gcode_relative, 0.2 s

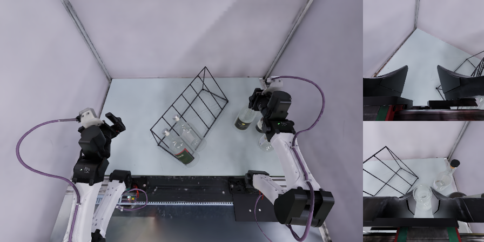R 360 -321 256, 96 -2 -28, -3 -100 -3, 35. L 217 343 264, 92 30 -25, 36 -90 25, 86. Camera -121 11 856, 51 3 -86, 1 -100 -2

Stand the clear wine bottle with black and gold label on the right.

T1 G91 G1 X0.3 Y0.1 Z0.0 A0.2 B0.3 C0.0 S0.0
